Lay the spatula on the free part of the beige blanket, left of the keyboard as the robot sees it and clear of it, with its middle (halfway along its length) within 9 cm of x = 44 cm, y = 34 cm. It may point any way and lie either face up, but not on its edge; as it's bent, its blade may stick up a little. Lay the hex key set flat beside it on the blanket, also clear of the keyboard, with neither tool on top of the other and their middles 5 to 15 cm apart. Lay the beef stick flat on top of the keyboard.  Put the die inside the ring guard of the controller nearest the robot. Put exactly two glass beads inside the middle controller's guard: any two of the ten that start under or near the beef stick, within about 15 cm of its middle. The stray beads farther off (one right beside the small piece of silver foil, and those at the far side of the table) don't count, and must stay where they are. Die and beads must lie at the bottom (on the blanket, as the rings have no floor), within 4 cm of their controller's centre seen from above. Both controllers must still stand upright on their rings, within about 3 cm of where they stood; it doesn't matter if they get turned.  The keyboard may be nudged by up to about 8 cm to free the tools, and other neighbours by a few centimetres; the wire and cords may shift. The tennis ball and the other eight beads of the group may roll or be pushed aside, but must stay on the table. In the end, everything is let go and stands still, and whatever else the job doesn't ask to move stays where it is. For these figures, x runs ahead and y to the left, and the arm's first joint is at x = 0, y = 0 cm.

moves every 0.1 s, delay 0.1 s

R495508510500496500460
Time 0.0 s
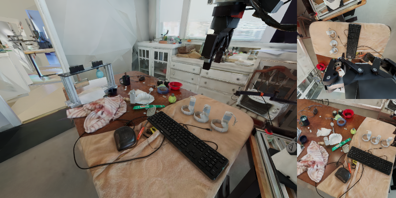C531 R556529349502600509428508431084e667463303

R490517520499492500460
R480531539499485500464
R473543555498479500474
R469551567498476499484
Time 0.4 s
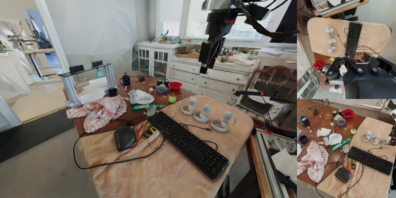C531 R552535356501600508436506424050e662463307

R466556572498474499494
R464555573499473499500
R462552573499472499500
R460550573499472499500
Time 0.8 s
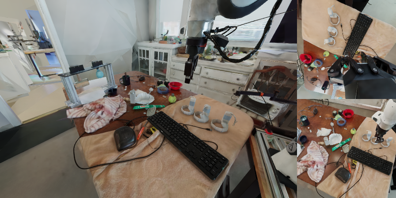C531 R543553375500600505457504410044e648463319

R459550573499471499500
R458550575499471499500
R458551576499471499500
R458552576499472499500
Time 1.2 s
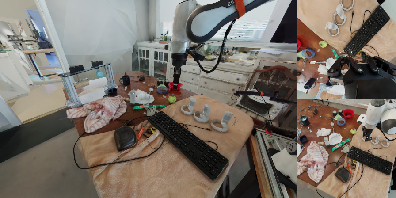C531 R534569394500600502484502401044e631468332

R457552576499472499500
R458556574499476500500
R458559572499479500500
R461565567500485501500
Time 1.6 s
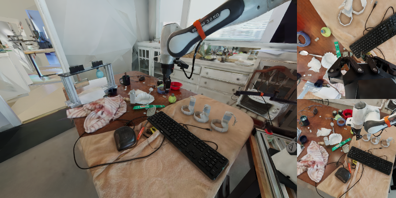C531 R524586413501600499508499400044e616480347

R463568562501490501500
R468559551501494501500
R473548543502496501500
R479526531502497501500
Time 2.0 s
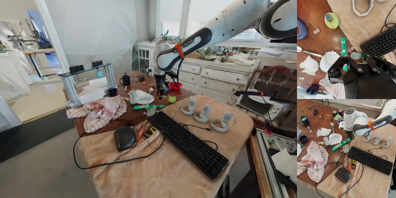C531 R516608427501600498515497401044e605496359

R485509522503497501500
R490498515503498501500
R494493511502498501500
R496493509
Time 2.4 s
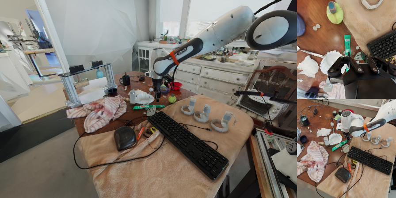C531 R514610430500600498515498401044e602501361

R498495508
R499497506
R501500504
R501501501
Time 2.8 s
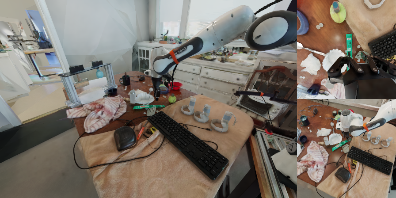C531 R513608432500600500516500401044e602502362

hold
hold
hold
hold
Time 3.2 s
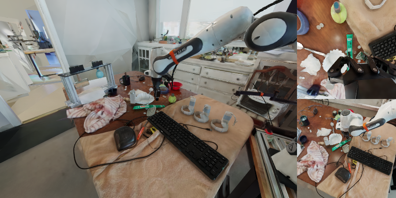C531 R513609432500600500517500401044e602503362

hold
R502512506500499500500
R505524514500497500500
R505540515
R502551514
R497550510
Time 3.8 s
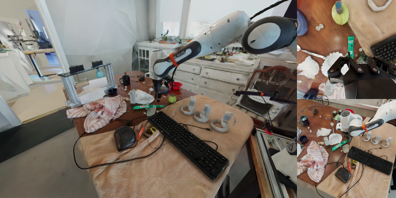C531 R516619435502600498519498402044e600508364

R494544507
R492531505502499502500
R492520505502500502500
R492511505502500503500
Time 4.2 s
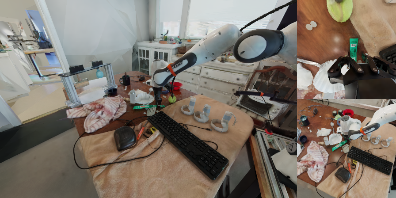C531 R516629435503600498519498402044e599513367

R493508504502500503500
R494507503502500503500
R495505503
R495504503502500502460
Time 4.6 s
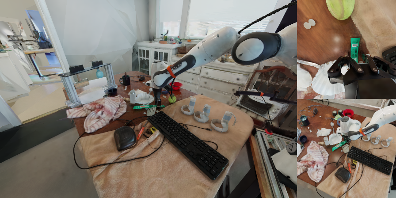C531 R516630435502600499519498402044e598515367

R495503503502500502460
R495503503502500502460
R495503503502500502467
R496496497501497502469
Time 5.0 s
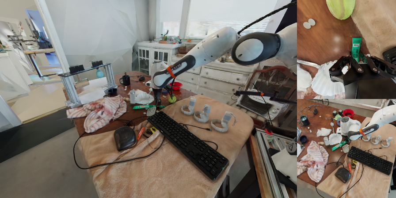C531 R516630436502600499519499402031e598515367

R498490491501494502469
R501474487501494501469
R504458486501495501490
R514440471500503500490
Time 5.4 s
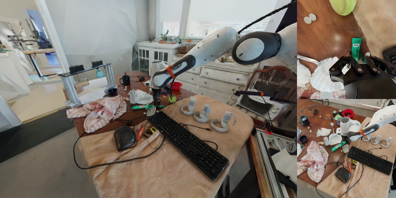C531 R513628434500600500524500403031e599511365

R524428455500510500490
R531435446499514499490
R534446443499516498490
R531466455498513498490
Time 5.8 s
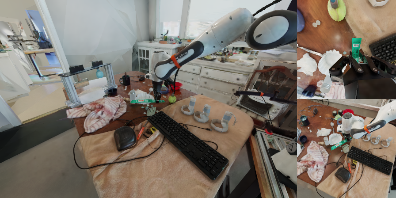C531 R515610426499600501517502402031e604499360

R526483468498510499490
R520493481498507499490
R515498488499506500490
R511498491499505501490
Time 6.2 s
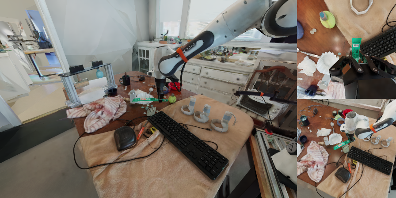C531 R519606420501600501513500401031e607491356

R509496493499505501490
R508495494499504501490
R506495495
R503497496
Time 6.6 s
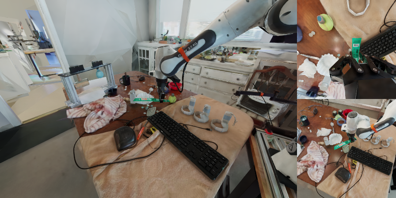C531 R521605419500600500509500400030e608489355

R501500497
R499502499
R498503500
R498502501
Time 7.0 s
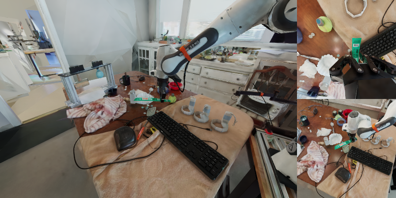C531 R522605418500600500509500400030e609488354

R498501502
R498501502
R498501502
R498501502
R498501502
R498501502
R502502490500505500490
R507502478500511500490
R517502455500521500490
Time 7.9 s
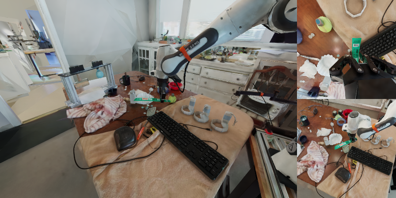C531 R521606417500600500505500400030e609487353

R527501436500528499490
R536497421500533499490
R542493414501536499490
R546492412501538500490
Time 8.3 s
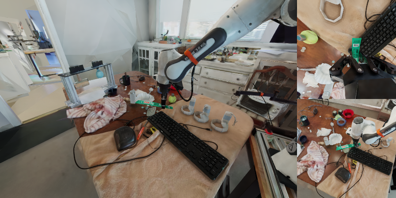C531 R526608398501600499474500404030e612481345

R548492412501538500490
R549493413500538500490
R549494415500538500490
R547505420500534501490
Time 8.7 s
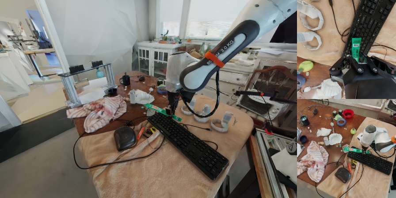C531 R536608373501600499439500421030e620472334

R544517425501529501490
R536528442501519501490
R529535456501510500490
R519530476501504500490
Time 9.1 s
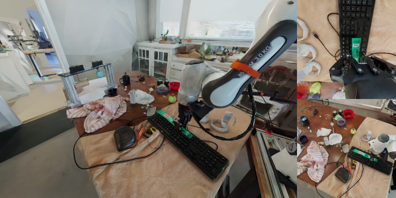C531 R545615354500600499421500438030e624469328

R511524489
R506516496
R503509498
R503505498501498499514
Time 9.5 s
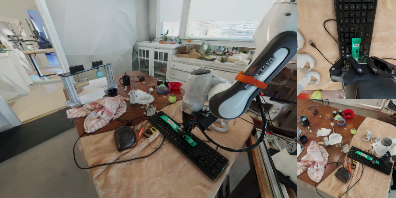C531 R548621351499600499420499440030e622469328

R502504499501498499514
R502503499501498499514
R502503499501498499507
R502503499
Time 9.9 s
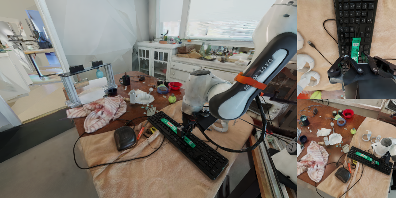C531 R548621351499600499420499440044e622470328

R502503499
R502503499
R502502499
R501501499
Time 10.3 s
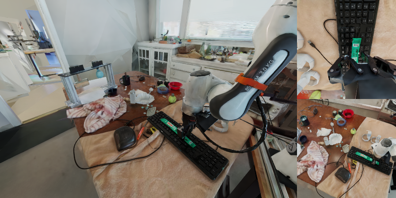C531 R548622351500600500421500439044e622470329

hold
R501484500
R501469500
R493452503500509500526
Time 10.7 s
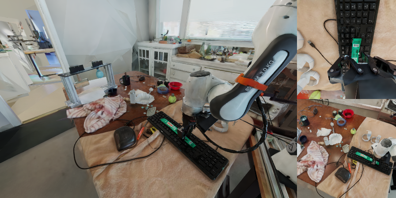C531 R548621351500600500421500439044e623469328

R487439506499517499526
R476448509499529499522
R469463510498536499513
R465481510498541499500
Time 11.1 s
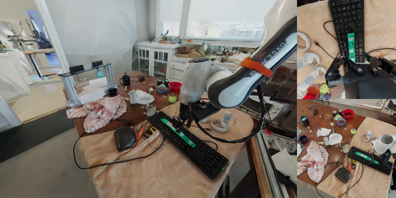C531 R541606355498600502409500459070e627467327

R462494510497543498500
R459500510497544498500
R457503511497544498500
R455504512497545498500
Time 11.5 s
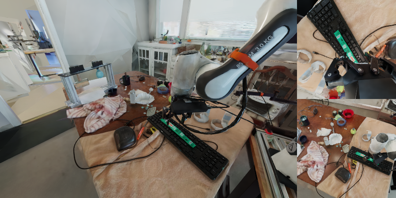C531 R530604359498600502400498502070e623469328

R455503512496545498500
R453503513496544498500
R450504513496542498500
R451508513497530498500
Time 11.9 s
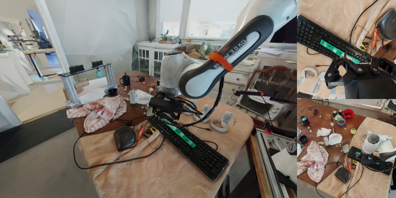C531 R518605364498600502411497546070e613475331

R451512512497519498500
R465511506497510497500
R478507501497505497500
R488502497497503498500
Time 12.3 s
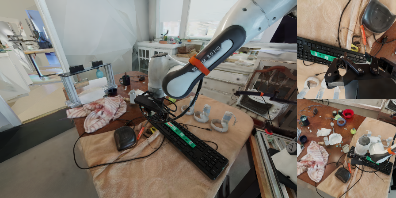C531 R507609369499600502419498559070e605481333

R494497494497502498500
R497495493497501498500
R498495493497501498500
R498496494
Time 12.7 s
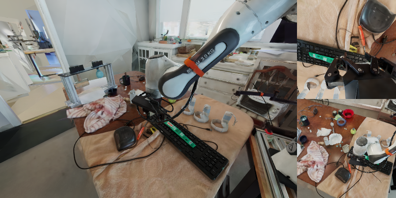C531 R506609368500600501420499561070e603482333

R499498496
hold
hold
R501502502
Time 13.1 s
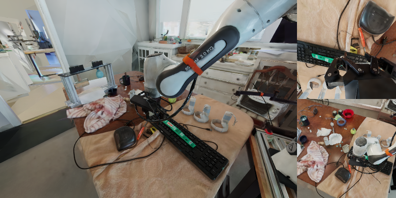C531 R506608367500600500421500561070e603482332

hold
hold
hold
hold
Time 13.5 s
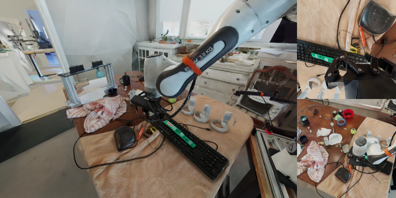C531 R506608367501600500420501560070e603483332

hold
R497509499504501505500
R495519498508502510500
R493535497513503516500
R496546496516505518500
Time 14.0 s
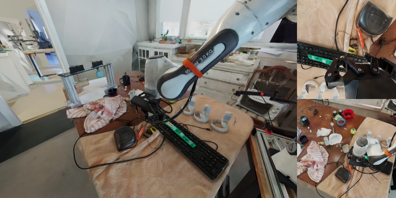C531 R503612368493600504421492560070e601484331

R501547495512504513500
R504542495507503508500
R508525504504502504500
R512510514503502503500
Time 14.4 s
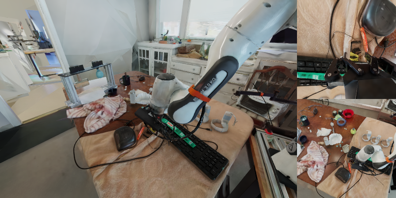C531 R504626366484598513423479561070e597487329

R516500520503502503500
R519496521502501503500
R518496516
R518496511
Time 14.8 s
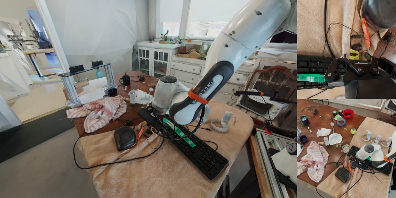C531 R506627373483597515426478563070e596488331

R515496505499498499500
R512496500497498496500
R511499496489498488500
R510502495483498480500
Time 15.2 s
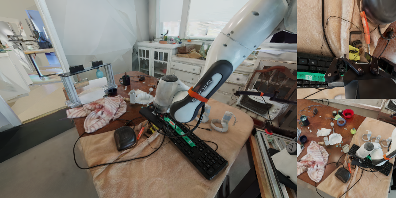C531 R508628374486598512425482563070e597489333

R506501496482499479500
R500502498483499482500
R497505498489499489500
R494507497494500495500
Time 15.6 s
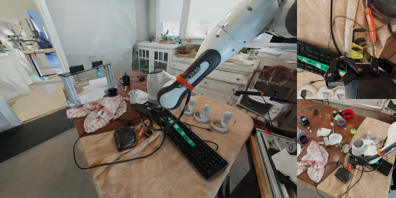C531 R511627374507600496423508563070e596491338

R495507496497500498500
R496505495
R496506495498500500460
R496506495498500501460
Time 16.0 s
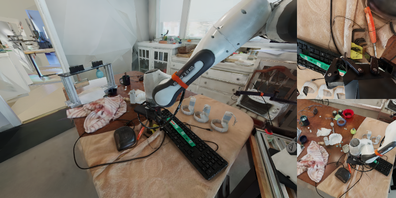C531 R510627374509599494423511563061e595493339

R497507496499500501460
R499505499499500501460
R498498495500500500460
R496490492500500500460
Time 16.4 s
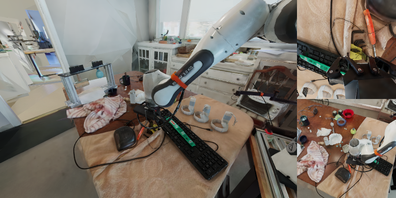C531 R510627373508599493423511563051e595494340

R494478491502500503460
R492466489505500506490
R490449479506500507490
R492434471508501508490
